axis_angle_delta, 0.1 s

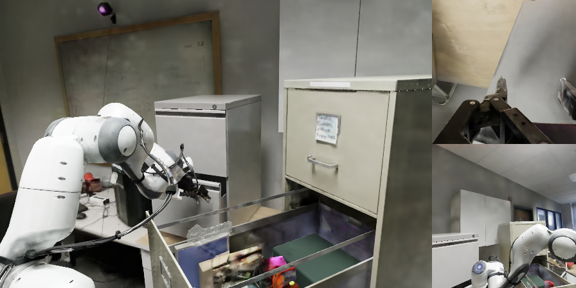R 736 136 273, 58 -31 -75, 17 95 -27, 65. Camera -182 -556 795, 81 54 -23, 55 -84 -3

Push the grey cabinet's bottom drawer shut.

position: 5.5 1.1 0.7; rotation: 0.43 -0.86 0.28 4.1; gripper: 6.5
